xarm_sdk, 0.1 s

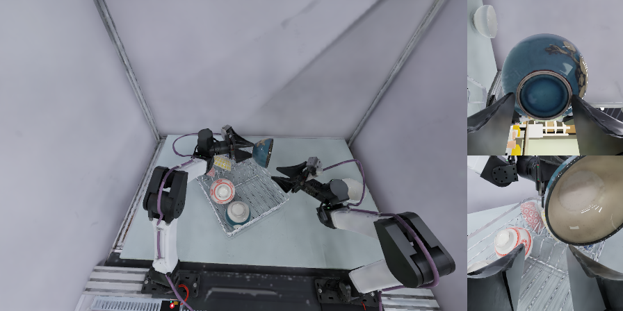R 340 -72 237, 46 86 22, 88 -48 0, 42. L 445 30 252, 23 -97 2, 3 3 100, 59. Camera -83 70 830, 65 3 -76, 4 -100 -1
right.set_servo_cartesian([340.5, -72.4, 237.3, 0.4, -77.4, -118.8])
right.set_gripper_position(424)
left.set_servo_cartesian([445.4, 30.0, 252.0, 88.6, 2.2, 13.1])
left.set_gripper_position(598)

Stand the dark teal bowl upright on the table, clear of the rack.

right.set_gripper_position(435)
left.set_servo_cartesian([445.4, 29.7, 254.4, 88.6, 1.8, 13.2])
left.set_gripper_position(422)
